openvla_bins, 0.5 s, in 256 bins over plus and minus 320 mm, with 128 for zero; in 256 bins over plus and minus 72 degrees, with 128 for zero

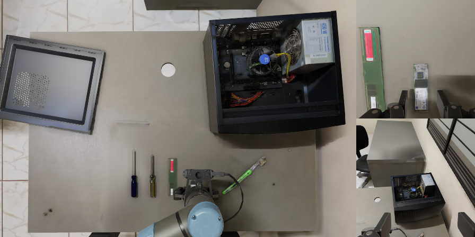R 171 313 160, 19 -78 59, 98 15 -11, 88. L 55 237 805, 0 3 100, 100 0 0, 42. Camera 842, 0 -2 -100

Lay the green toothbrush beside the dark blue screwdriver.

128 128 128 128 128 128 255 168 126 120 128 130 188 152
